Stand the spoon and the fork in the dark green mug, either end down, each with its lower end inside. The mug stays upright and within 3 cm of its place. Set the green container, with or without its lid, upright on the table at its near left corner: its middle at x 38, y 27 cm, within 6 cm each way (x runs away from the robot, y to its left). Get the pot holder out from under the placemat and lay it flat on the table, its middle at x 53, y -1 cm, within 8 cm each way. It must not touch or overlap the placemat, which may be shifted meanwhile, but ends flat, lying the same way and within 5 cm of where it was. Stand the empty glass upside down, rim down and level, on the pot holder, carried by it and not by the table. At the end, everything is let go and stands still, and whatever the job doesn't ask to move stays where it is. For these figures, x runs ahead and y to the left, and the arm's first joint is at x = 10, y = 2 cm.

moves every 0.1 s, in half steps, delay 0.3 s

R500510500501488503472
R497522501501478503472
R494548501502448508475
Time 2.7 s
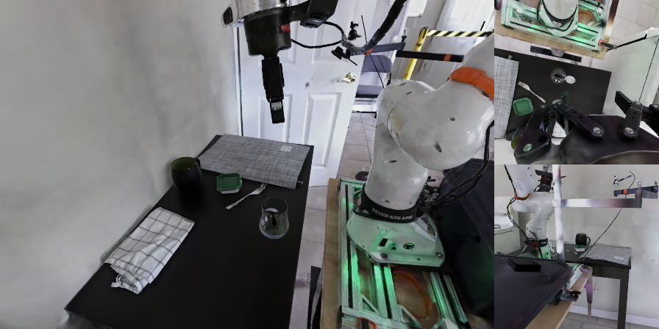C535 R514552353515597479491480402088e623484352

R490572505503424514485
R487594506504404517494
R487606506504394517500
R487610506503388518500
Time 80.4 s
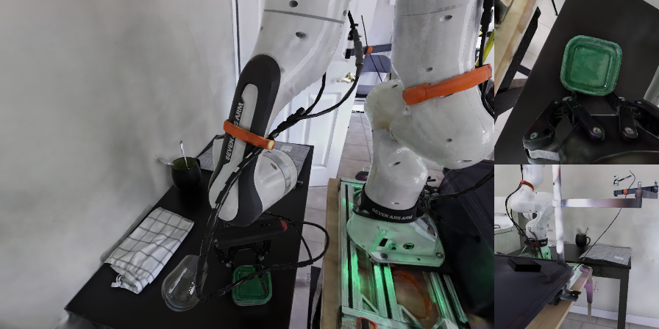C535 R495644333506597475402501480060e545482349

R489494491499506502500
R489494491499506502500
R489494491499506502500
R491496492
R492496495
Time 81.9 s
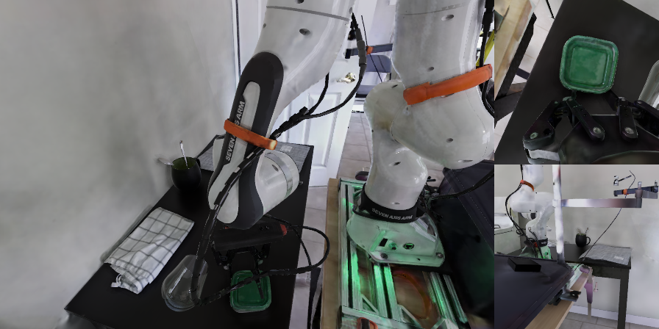C535 R494643332504597474402499483060e545481349

hold
hold
hold
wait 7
R499492513
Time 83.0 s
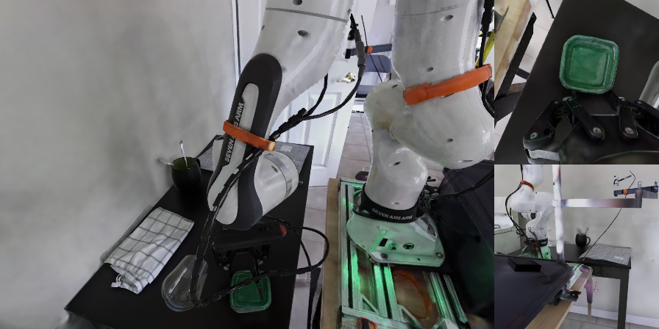C535 R494644332504597474401500483060e545482349

R498486525
R504472562500488500500
R512458593501478503500
R534446629500460507500
R558436648498442511500
R578432656497430512500
R588430656499422513500
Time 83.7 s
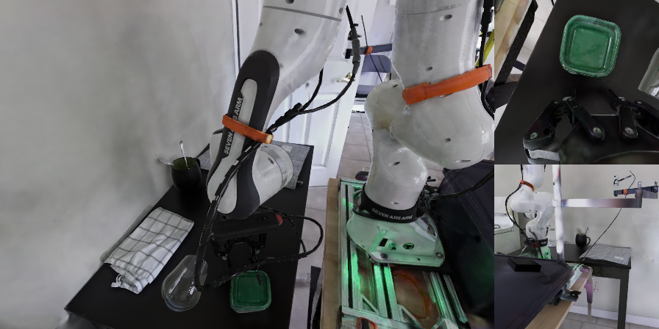C535 R492642344505597477403499475060e547480353

R593434652499422513500
R596438647499422513500
R605448638498432511500
R612458633500440507500
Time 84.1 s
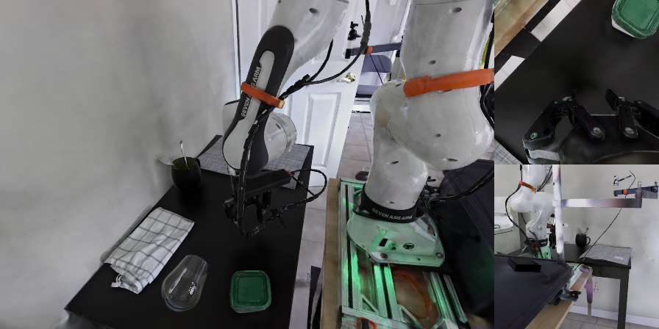C535 R500636368507598481415496447060e556477361

R622470625502450504500
R628480619503458499500
R630484616504462498500
R629486618504464498500
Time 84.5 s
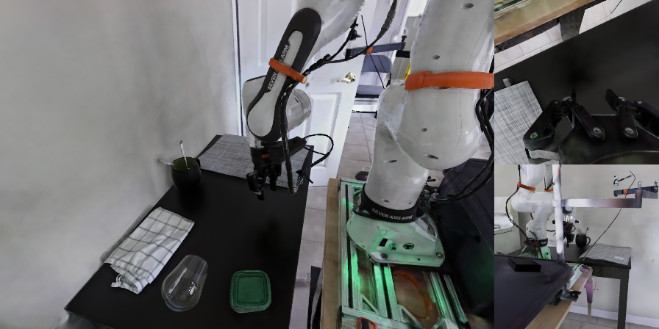C535 R514631393509598485437494423060e569474367

R615494606504466498500
R601502595503470499500
R565510565503476499500
R538518545503482499500
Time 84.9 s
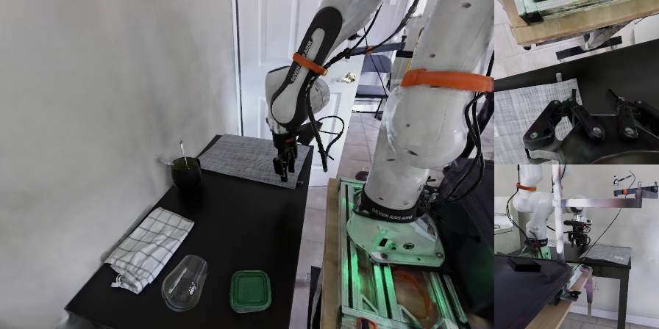C535 R536630416514599491453499412060e576473371

R514518523503486499500
R503514514503488499500
R499508509503492499500
R497502508503492502500
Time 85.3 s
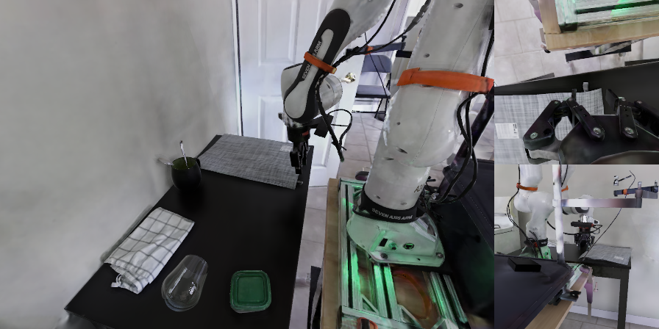C535 R544631424514599492458499409060e577474372

R494500506503492502500
R495500504503492502500
R496500502
hold
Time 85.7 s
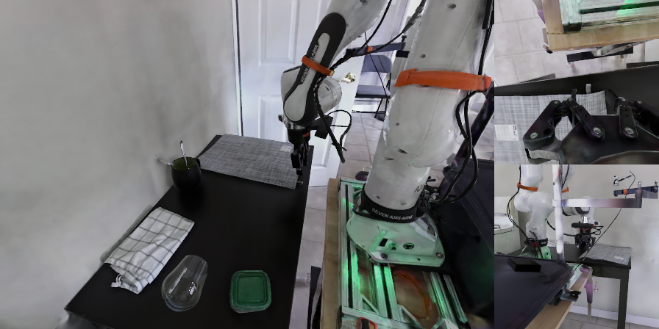C535 R545632425516599493460499408060e575474374

hold
hold
R500500496
R500500496
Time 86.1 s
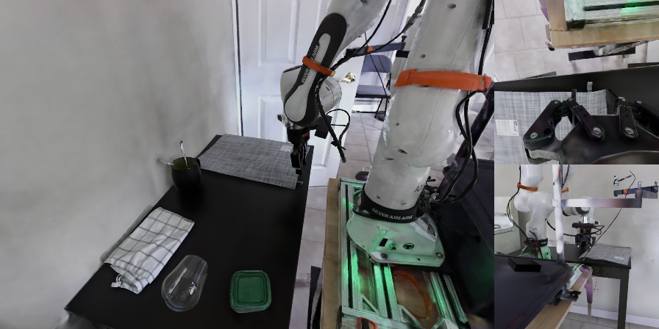C535 R544632426515599494463500407060e575474374

R500500496
hold
hold
hold
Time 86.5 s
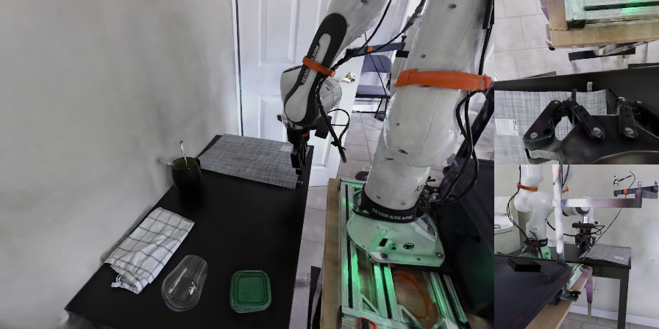C535 R545633425515599494463500407060e575474374

hold
R501508498499502502474
R502516497499500502474
R502534494500500500477
R504552490498498499487
R505562492
R506566494
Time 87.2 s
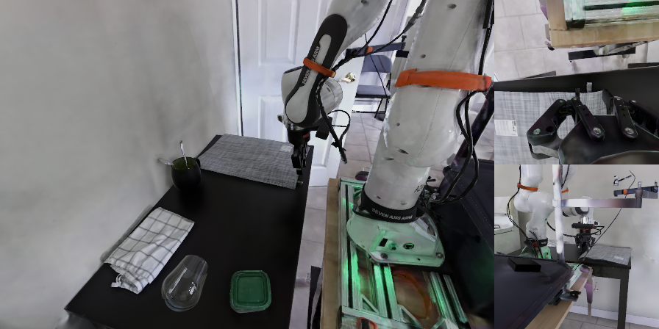C535 R545634425514599495463500407038e573475375

R504558500
R503550502
R501538506
R501526510
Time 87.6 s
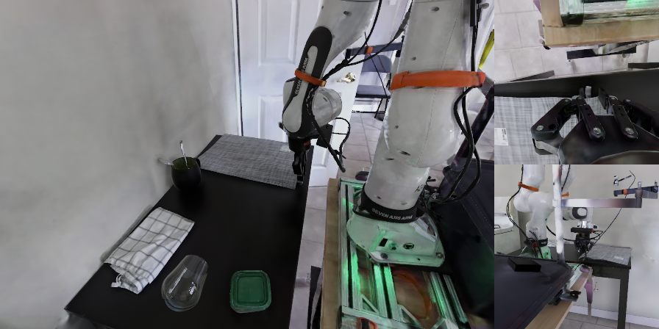C535 R545640423513599494463500407034e566477378

R500516512
R498510511
R496508510
R496506510
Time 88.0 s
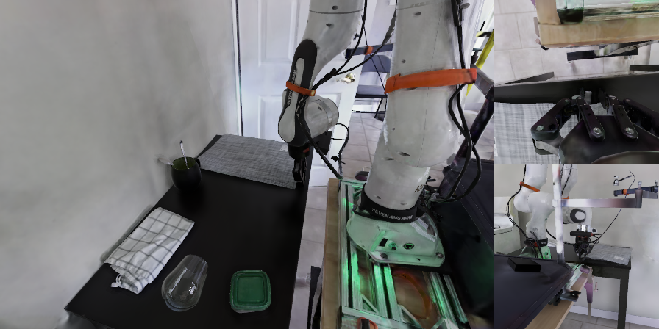C535 R546645422515599495464500407034e558479381

R497506508
R500504504
hold
hold
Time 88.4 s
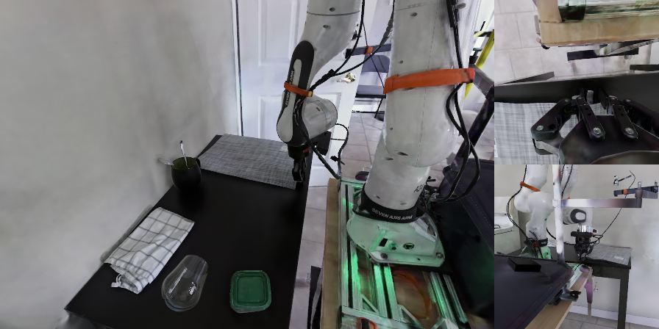C535 R545646423515599494464500407034e557480382

hold
hold
hold
R501498498500498500466
